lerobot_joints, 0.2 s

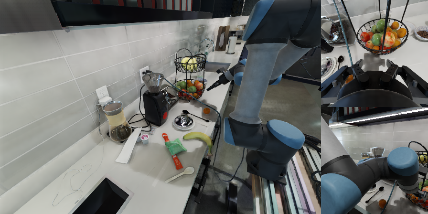R joints -264 -76 123 -148 -48 -64, 348 -473 143, 68 -8 -73, -23 -97 -11, 78. Camera 228 529 607, 43 -72 -55, -88 -47 -7
{"j1.pos": -264.3, "j2.pos": -75.9, "j3.pos": 122.8, "j4.pos": -148.1, "j5.pos": -48.0, "j6.pos": -64.4, "grip.pos": 91}

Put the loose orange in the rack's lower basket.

{"j1.pos": -255.4, "j2.pos": -83.2, "j3.pos": 136.2, "j4.pos": -170.5, "j5.pos": -67.9, "j6.pos": -26.9, "grip.pos": 91}
